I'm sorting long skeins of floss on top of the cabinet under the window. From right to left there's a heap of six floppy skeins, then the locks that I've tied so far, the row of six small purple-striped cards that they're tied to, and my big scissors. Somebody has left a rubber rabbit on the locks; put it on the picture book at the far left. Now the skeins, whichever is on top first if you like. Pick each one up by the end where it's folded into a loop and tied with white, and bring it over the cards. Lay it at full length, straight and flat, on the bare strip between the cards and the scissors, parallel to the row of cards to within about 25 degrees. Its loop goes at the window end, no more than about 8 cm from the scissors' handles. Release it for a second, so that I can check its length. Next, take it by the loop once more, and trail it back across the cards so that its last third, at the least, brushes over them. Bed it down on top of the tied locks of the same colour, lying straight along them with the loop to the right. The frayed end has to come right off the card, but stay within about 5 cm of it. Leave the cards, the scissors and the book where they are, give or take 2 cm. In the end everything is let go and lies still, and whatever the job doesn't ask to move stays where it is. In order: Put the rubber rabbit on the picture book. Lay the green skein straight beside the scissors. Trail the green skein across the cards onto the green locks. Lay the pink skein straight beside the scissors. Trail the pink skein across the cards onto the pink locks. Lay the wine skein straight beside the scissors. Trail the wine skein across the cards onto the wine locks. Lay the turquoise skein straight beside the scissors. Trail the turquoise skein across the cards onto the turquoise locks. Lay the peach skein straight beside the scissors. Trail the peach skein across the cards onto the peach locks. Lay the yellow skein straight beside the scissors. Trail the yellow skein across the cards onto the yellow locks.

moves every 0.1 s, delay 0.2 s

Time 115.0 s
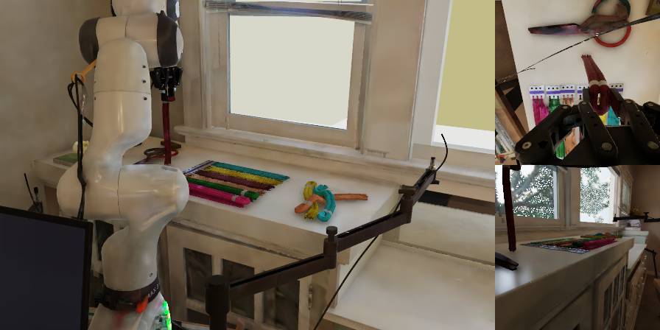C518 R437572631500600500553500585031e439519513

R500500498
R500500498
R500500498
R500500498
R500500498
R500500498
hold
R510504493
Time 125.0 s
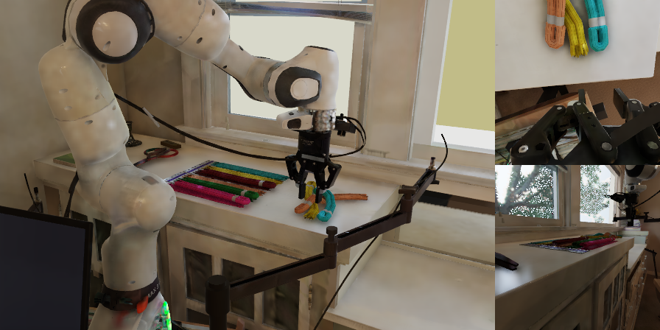C518 R539611512498600499581501442041e440508459

R505502506502503498500
R505501505502503498500
R505501504502502498500
R503501503
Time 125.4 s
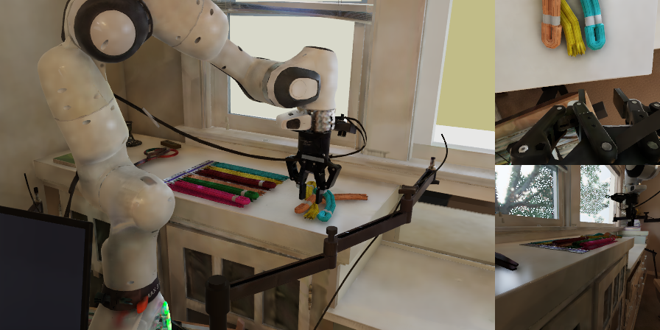C518 R540611512499600499580500440041e439508459

R501501502
hold
hold
hold
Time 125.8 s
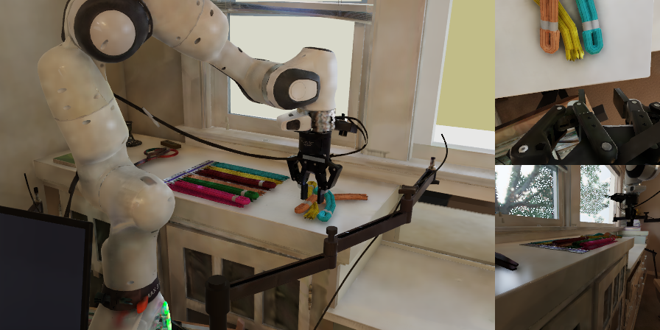C518 R541611513501600500579500439041e439508459

hold
R503510503
R506520507
R507532509
R509540509
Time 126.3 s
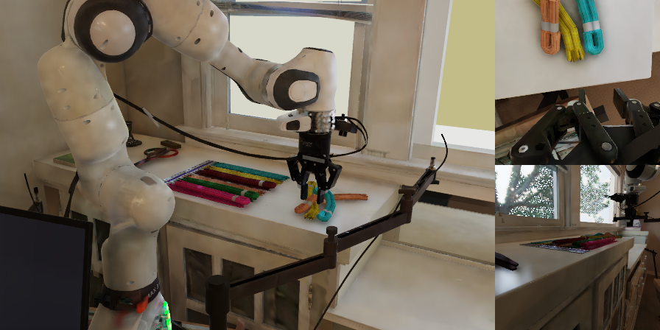C518 R541612513501600501579500439041e440507460

R508538507
R506532505
R505526503
R504521502e512500518
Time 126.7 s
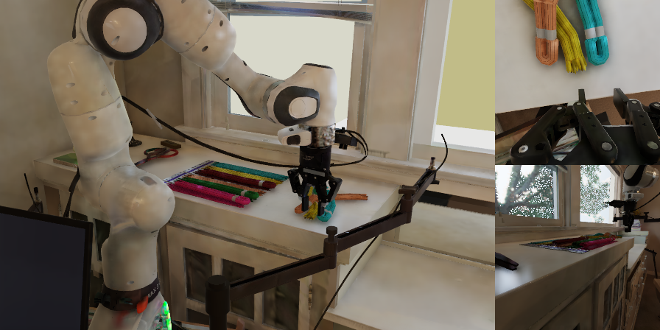C518 R542622515501600501578500438041e444507464

R503514502e508500514
R503509501
R507506506
R511504511
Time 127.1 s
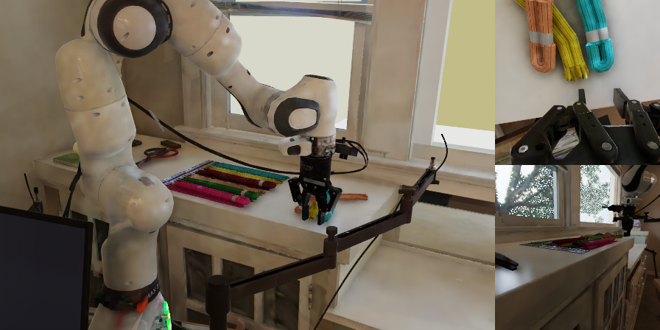C518 R542627516501600500578500437041e446507468

R515503516
R519503519499497501500
R517503515499497501500
R517504515498497501500
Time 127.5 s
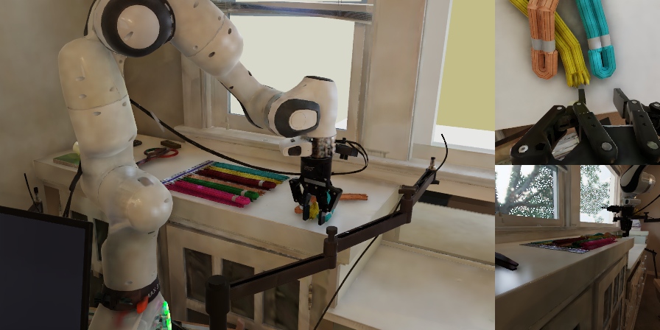C518 R543627518501600501578500437041e447507469

R515504514498497501500
R514504515498497502500
R511504513499498502500
R510505512499498502500
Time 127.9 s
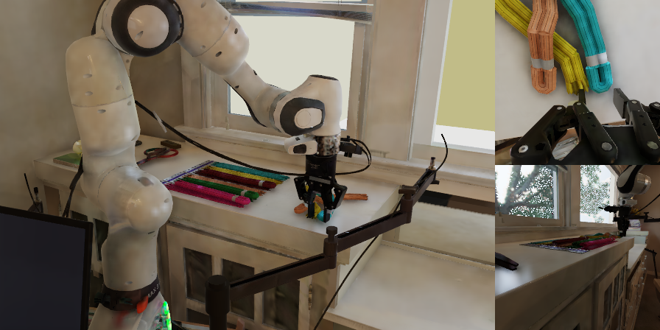C518 R547627521502600501578499437041e450508472

R509505512498497502500
R509505512498497502500
R510505513498497502500
R508505512498497502500
